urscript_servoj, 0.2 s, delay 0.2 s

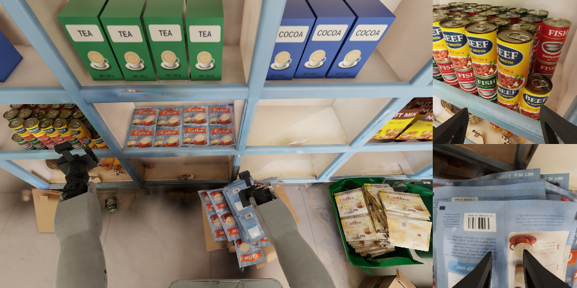R joints 2 -5 17 76 2 -48 6, 504 -92 -93, 40 15 -91, 35 -94 0, 29. L joints -3 10 23 -82 11 8 -3, 596 567 135, 87 43 -25, 44 -90 0, 68. Torso joints -428. Base. Camera 159 58 833, 56 -2 -83, -1 -100 2
servoj([0.0375, -0.0840, 0.3022, 1.3330, 0.0380, -0.8308, 0.1075]) # right
rq_move(173) # right
servoj([-0.0456, 0.1703, 0.3958, -1.4388, 0.1870, 0.1451, -0.0443]) # left
rq_move(63) # left
set_torso([-0.428])
set_base([0.000, 0.000, 0.0000])

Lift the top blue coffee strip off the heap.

servoj([-0.0625, -0.0401, 0.2965, 1.2273, 0.0380, -0.8311, 0.0983]) # right
rq_move(169) # right
servoj([0.0905, 0.2084, 0.3714, -1.2664, 0.1834, 0.1073, -0.0443]) # left
set_base([0.000, 0.000, 0.0004])
